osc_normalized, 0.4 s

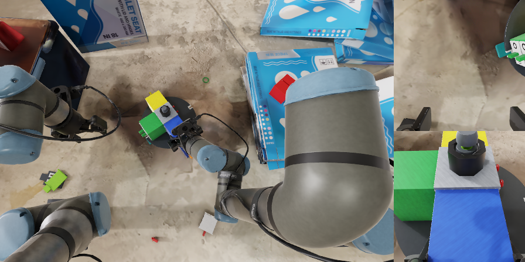R 348 71 145, 55 39 -74, 58 -81 1, 73. L 282 355 291, -5 -9 -99, 25 -97 8, 87. Camera 75 7 945, 33 -1 -94, -1 -100 1

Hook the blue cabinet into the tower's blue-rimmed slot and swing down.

[0.000, 0.000, 0.000, 0.005, -0.001, -0.001, 0.14, 0.000, 0.000, 0.000, 0.000, 0.000, 0.000, -1.00]
